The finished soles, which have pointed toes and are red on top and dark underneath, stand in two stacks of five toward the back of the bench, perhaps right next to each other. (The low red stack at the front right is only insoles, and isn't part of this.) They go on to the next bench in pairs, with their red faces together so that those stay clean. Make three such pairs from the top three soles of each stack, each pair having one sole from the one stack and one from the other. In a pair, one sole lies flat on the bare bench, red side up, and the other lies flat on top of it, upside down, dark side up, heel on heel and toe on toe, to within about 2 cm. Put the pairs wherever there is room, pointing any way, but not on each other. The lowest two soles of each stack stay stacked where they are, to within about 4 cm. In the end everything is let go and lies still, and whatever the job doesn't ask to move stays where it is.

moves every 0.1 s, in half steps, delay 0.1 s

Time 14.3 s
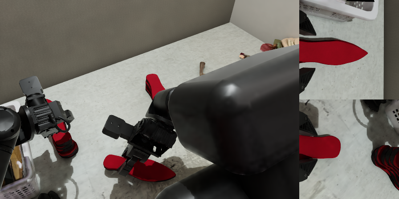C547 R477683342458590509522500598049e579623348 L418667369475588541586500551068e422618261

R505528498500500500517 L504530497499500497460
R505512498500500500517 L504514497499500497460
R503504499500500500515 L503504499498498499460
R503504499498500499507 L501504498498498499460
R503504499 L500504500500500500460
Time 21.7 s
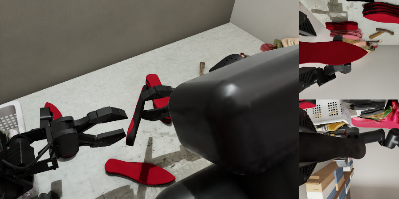C547 R493628358406489469507401514059e617597357 L484626342591517538515402510065e424625242

R516522482483510489490 L451502511498496512500
R508524481483510489490 L457514513497496514500e472462506
R499532484479518484490 L448530518495494522500e471460507
R501528480481512488490 L456522515498494517500
R503528477481510488490 L461526518498494517500
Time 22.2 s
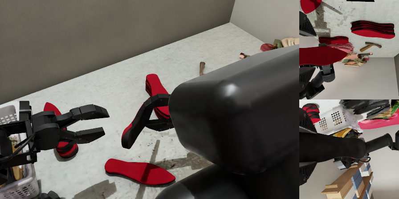C547 R495634355401496483498404529059e627595352 L470629346585532541529405514065e418617244

R500534482477518483490 L452536522497494523500
R504526480481512488490 L464522517498496517500
R503526477481510488490 L466522518497494514500
R500536482477516483490 L455538521495494522500e488478510
R502526479483510489490 L464526517498494517500e487478507
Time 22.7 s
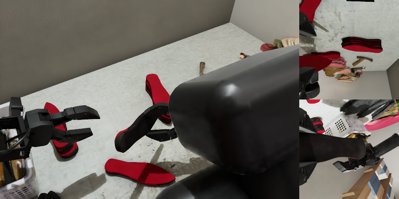C547 R495641353400507496492411546059e631595348 L461637350577547544544412518065e417614246

R502524479483512489490 L462522516498494517500
R500534482477518483490 L453536521497494523500
R501526476483510489490 L466522518499494515500
R500524478483510489490 L467522516497494514500
R500534482477518483490 L452536522495494522500
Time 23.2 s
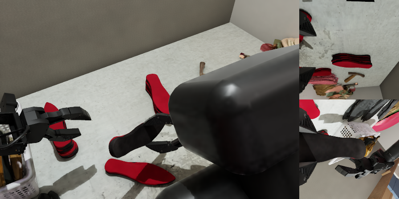C547 R495648349402518507489420560059e633595346 L451645355565560546557421523065e415611249

R500522478483510489490 L466522518499496515500
R500522475481510488490 L469520516499496515500e491484504
R500534479475518483490 L456532520497492523500e491482504
R498532470473518483490 L450532521497492528500
R497528471473518483490 L456532520497492528500
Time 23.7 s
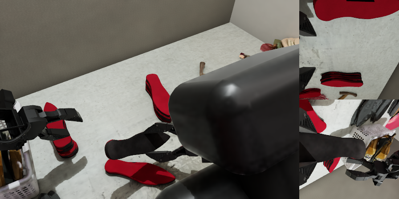C547 R496657346408535516489435575059e633597346 L440653360549573547569434529065e414609252

R496526478474518482490 L462528521497492528500
R495522479475518483490 L465526520495492527500
R494518481474520484490 L468522517495492527500
R494518481474520484490 L469522516497492528500
R492514485474518484490 L475520514498494526500
